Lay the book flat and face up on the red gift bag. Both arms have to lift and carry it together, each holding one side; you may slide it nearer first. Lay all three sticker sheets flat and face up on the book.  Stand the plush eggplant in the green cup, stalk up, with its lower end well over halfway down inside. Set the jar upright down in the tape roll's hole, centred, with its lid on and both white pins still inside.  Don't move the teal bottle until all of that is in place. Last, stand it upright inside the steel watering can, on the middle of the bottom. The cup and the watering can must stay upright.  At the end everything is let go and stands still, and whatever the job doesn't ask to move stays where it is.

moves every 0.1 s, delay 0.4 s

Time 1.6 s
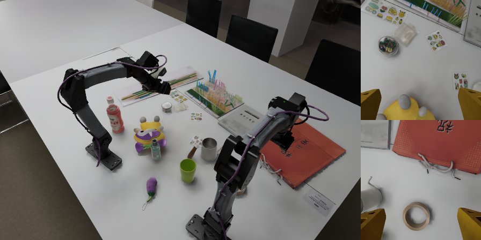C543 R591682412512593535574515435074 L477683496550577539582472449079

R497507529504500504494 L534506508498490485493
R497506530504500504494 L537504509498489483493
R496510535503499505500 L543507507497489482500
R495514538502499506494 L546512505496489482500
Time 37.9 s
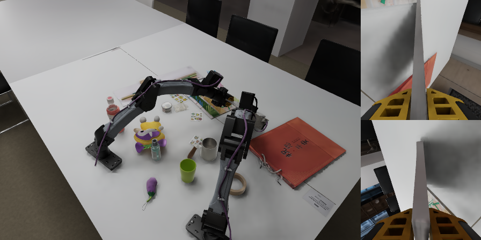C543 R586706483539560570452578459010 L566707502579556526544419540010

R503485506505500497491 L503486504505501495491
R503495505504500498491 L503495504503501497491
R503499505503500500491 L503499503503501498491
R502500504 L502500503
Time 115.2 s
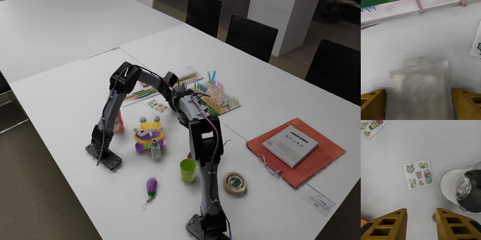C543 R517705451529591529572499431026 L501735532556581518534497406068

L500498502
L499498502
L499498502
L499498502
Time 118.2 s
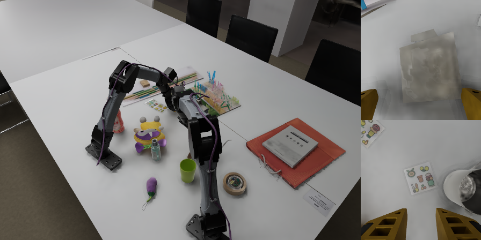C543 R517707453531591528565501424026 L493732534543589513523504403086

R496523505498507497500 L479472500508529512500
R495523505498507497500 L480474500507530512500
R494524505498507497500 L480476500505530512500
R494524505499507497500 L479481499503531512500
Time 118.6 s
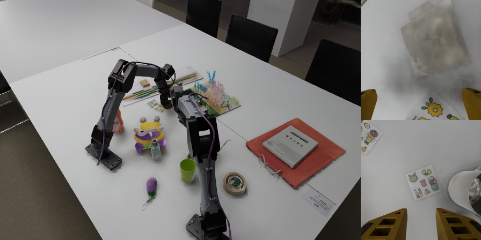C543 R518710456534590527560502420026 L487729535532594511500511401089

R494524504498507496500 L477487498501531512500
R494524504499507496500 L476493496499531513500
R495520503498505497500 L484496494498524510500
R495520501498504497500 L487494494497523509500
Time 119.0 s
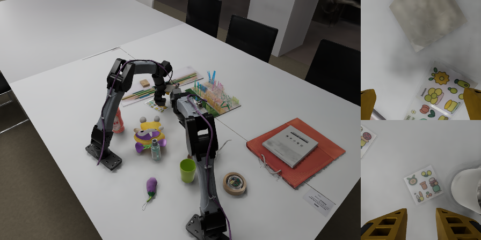C543 R518714457537590525554502416026 L480726536523597509476514404090

R495519502498504497500 L489492494497522507500
R495520502498504496500 L489491495498521507500
R495519502498503497500 L491491494498517505500
R495518501498502497500 L493491494497515504500
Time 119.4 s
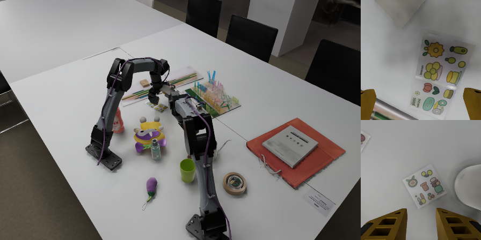C543 R517718458539589524549502413026 L474726537514599505457510410090

R495517502498502497500 L494491495497515504500
R495518502498502497500 L493491495497515504500
R494520502498502497500 L492491495497515504500
R494519502498502497500 L492491494496515504500
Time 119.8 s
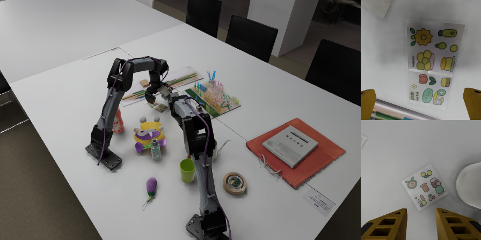C543 R517720459541588523545502411026 L470726536507600501443505418090

R494517502498501497500 L495491494497513503500
R494515502498501497500 L498491494497510502500
R494514502498500497500 L500491493498508501500
R494514502498500498500 L502491493498507500500
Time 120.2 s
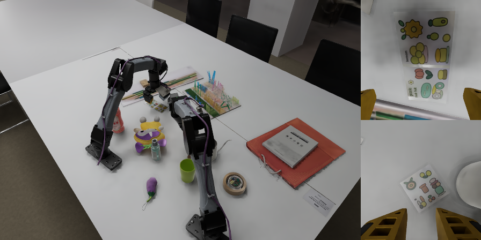C543 R518721458542588522543502410026 L467726537503600499436501423090

R494514502498499498500 L502491493498506500500
R496512501498500498500 L502491493498506500500
R498507500 L503491494499505500500
L503493496499503499500
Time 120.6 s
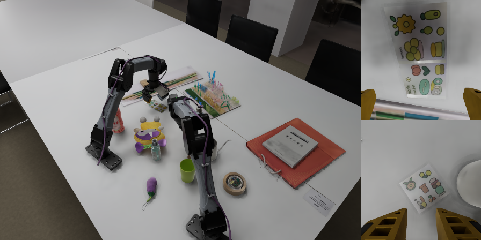C543 R517722459543588522542502409026 L466726537501600498432499427090

L503494497
L503495499
L503496499
L503497500
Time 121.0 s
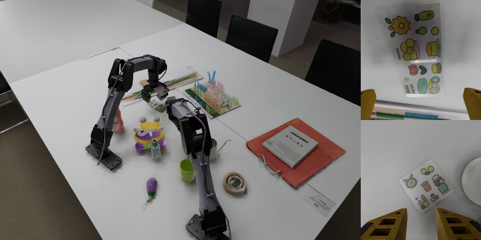C543 R516726459544587520542500409026 L465726535500600496429497429090

L502498500
L502498500
L502498500
L502498500
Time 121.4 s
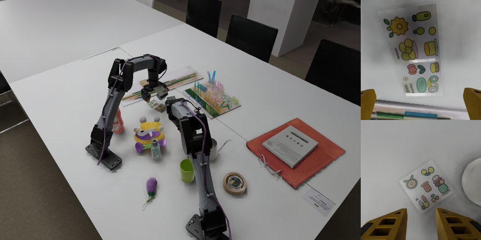C543 R516725459545587520542500409026 L465725535499600496429497430090

L501498500
L501498500
L501498500
L501498501
L500498501
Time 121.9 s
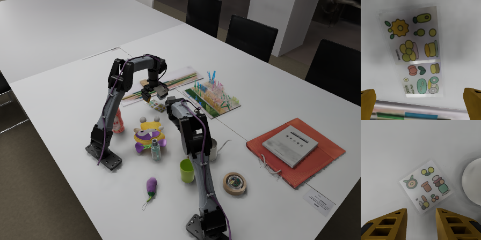C543 R516725459545587520542500409026 L466725535500600495429497430090

L501498501
hold
L500498501
hold
R505510503
R509519505
R511525507
R511530507
R512531507
R511530507
R508527506
R505525504
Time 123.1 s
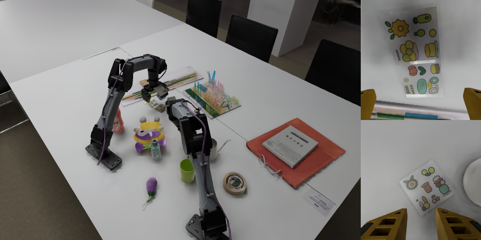C543 R516726459545587521542500409026 L466725535500600495429497430090

R504524503
R504525502
R504525502
R504524501
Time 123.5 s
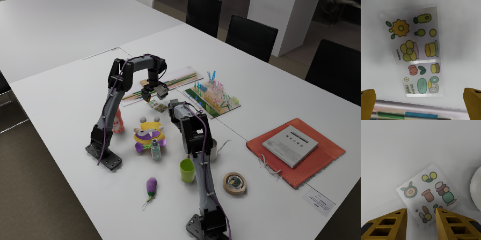C543 R519731461545587521541500409026 L466724535501600496429497430090

R504520501
R504518501
R504516500
R505516500
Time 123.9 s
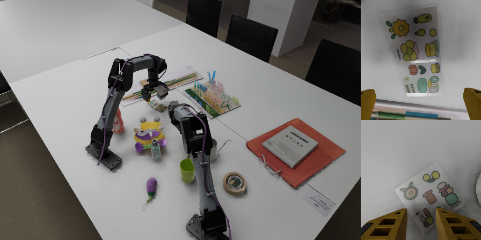C543 R519734461545587521542500409026 L466724535501600496429497430090

R504516500
R505516500
R504514500
R503509500
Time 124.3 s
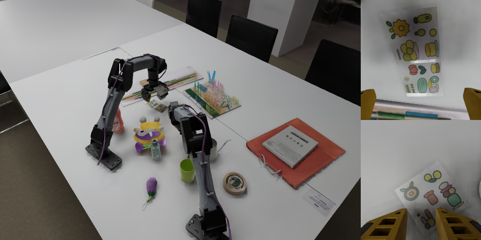C543 R519735461545587521542501409026 L466724535501600496429497430090

R500503501
R500503500
R500503499
R500503499
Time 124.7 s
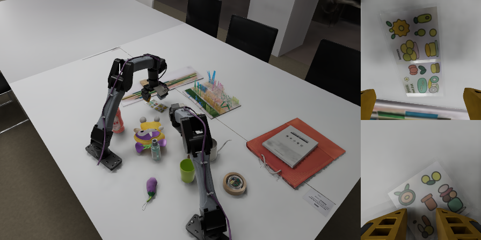C543 R520738461545587520542499409026 L466724535501600496429497430090

R500502499
R500502499
R500502499
R500502499
R500502499
R500502499
R495502503499497501500
R491501507499493501500
R486501511499490501500
R482501514500489501500
R478501517500488501500
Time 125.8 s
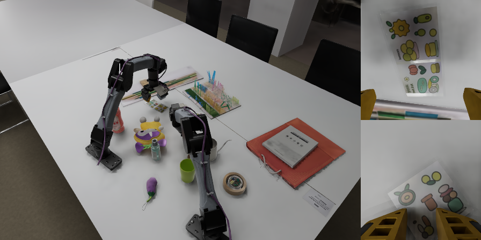C543 R520738461545587521543499410026 L466724535501600496429497430090

R475501519501487502500
R473501519501487502500
R471501517500486502500
R468501517500485503500
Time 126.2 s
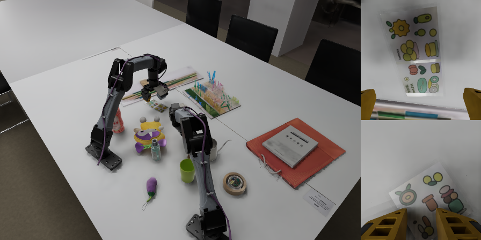C543 R520738463545587522548497412026 L466724535501600496429497430090

R466501516500485503500
R470501512500488503500
R474501508500491504500
R477490504499493504500
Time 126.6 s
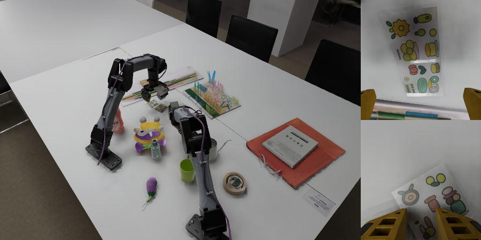C543 R518738467544586526555497416026 L466724535501600496429497430090

R479479503499495504500
R479474498499490503522
R482470491500485502522
R485468485500481501535
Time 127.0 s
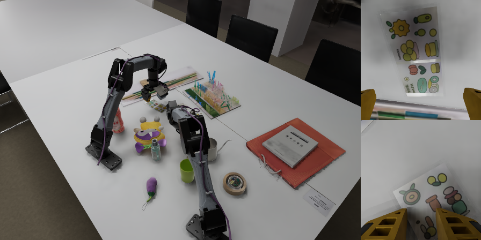C543 R515738470542586530562497422026 L466724535501600496429497430090

R485459486502479502524
R484454492504478503535
R483450498507477504524
R484452504509483504513
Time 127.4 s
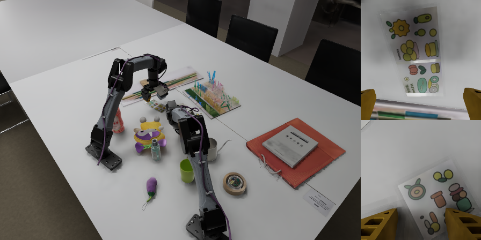C543 R513738470539587530566497425047 L466724535501600496429497430090

R485457509510488504500
R486463512509493503500
R488468510508496503500
R489468509508497503500
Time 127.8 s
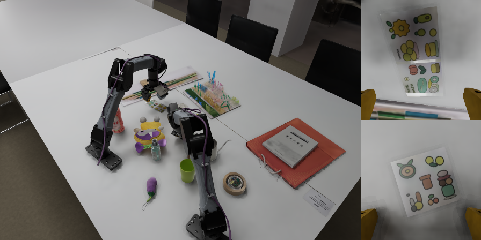C543 R513735461532589531580491441092 L466724535501600496429497430090

R489468509508498503500
R490469508508498503500
R491474507506499502500
R493484506504499502500
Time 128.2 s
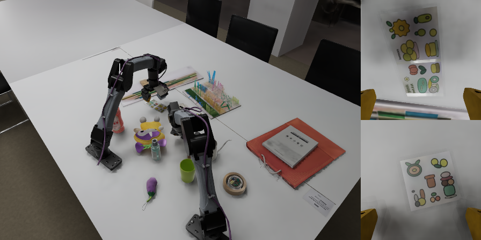C543 R512733461530589534584493446092 L466724535501600496429497430090

R496494504
R499499502
hold
hold
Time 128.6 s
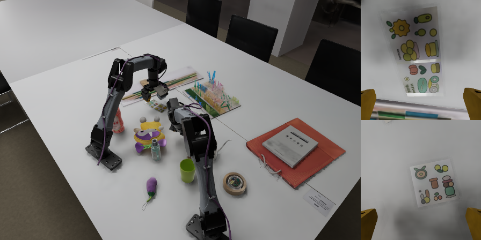C543 R510726463527588540585498447092 L466724535501600496429497430090

hold
R501503499
R501503498
R501503498
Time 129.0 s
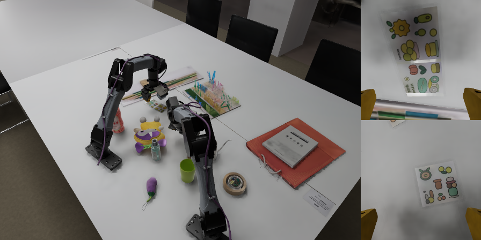C543 R509725464526587541585500447092 L466724535501600496429498430090

R511513504497502501500
R518521508495503502500
R517522508495503502500
R523531506493503501500
R522537502491503500500
R519536503491502501500
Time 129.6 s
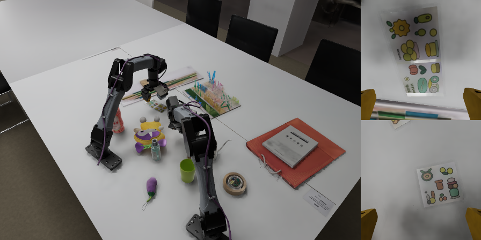C543 R509724465525587542585501447092 L466724535501600496429498430090

R517532503492502501500
R515528499492501500500
R511527496493501500500
R508529494493500499500
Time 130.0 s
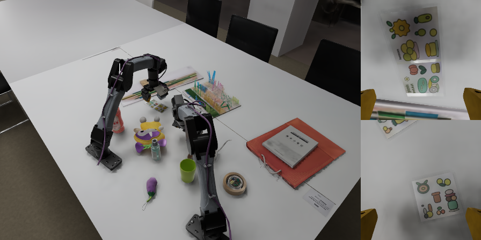C543 R514727469524588540583503444092 L466724535501600496429498430090

R507531493493500499500
R507533493493500499500
R507533494494501499500
R507532494494501499500
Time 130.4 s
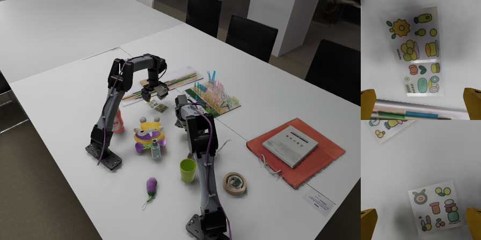C543 R516730471523589539582503443092 L466724535501600496429498430090

R507529494495501499500
R507527495495501499500
R507526495496501499500
R507526495495501499500
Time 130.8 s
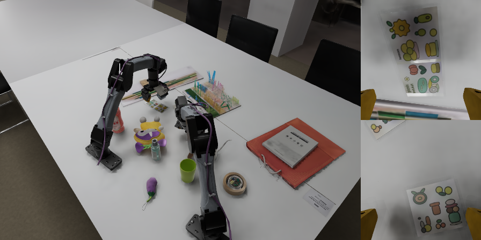C543 R516732470523590537582502443092 L466724535501600496429498430090

R507526495495501499500
R507524494495501499500
R506515495497501499500
R503506497
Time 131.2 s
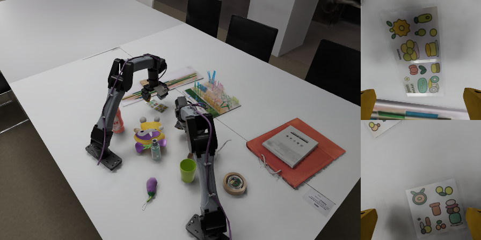C543 R516732470523590537582502443092 L466724535501600496429498430090

R501503498
R501502498
R501502498
R501502497
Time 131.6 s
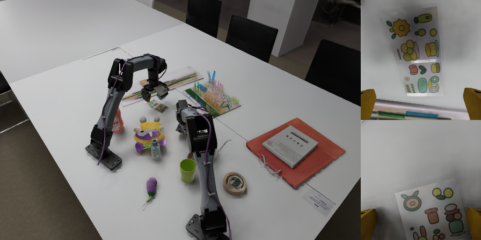C543 R518738469524591533582499443092 L466724535501600496429498430090

R501502497
R501502497
R500502497
R500502497
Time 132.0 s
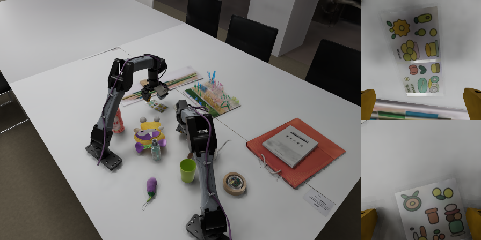C543 R518738469524591534582499443092 L466724535501600496429498430090

R500502497
R500502497
R500502497499500501467
R500502497499500501467
R498501498499499502481
R495502496498499502500
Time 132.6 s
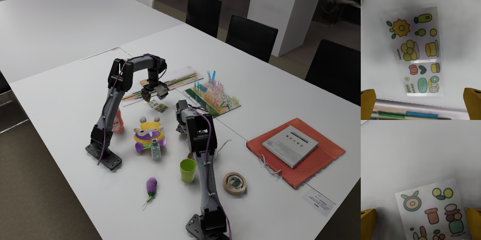C543 R518738470525591534582499443092 L466724535501600496429498430090

R496502495498499502500
R496502495498499502500
R496502495498499502500
R496502496
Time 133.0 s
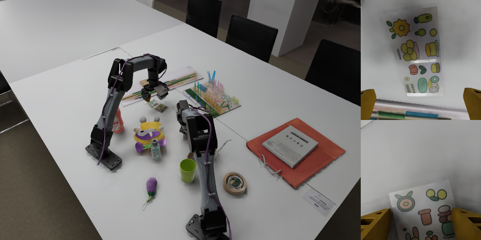C543 R519738470527590535582499442061 L466724535501600496429498430090

R496502496
R496502496
R496501496
R496502496
R496502496
R496501497
R496501496
R496501496
R496501497
R496501497
R496501497
R496495497
R496489497
R497489494500502500466
R498489491501505499466
R499490492501505498481
R502491495501504498500
R501495497501503498500
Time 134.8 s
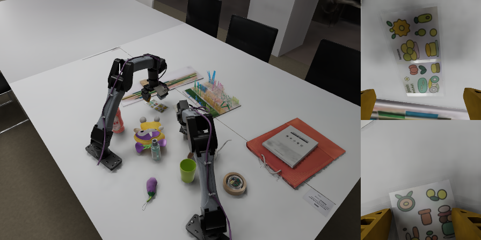C543 R519738470526590535582499442053 L466724535501600496429498430091

R501499497501502498500
R501500497501502498500
R500501498501502498500
R497502501500500497500
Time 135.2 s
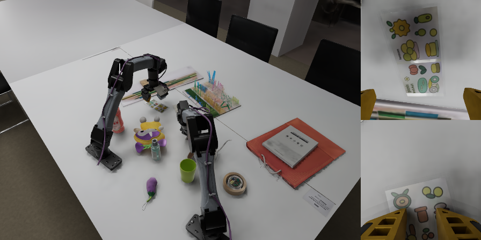C543 R519738469526590534580500440027 L466724535501600496429498430091

R493504505499499497500
R489504509499497497500
R486503513500496497500
R483504516500495497500
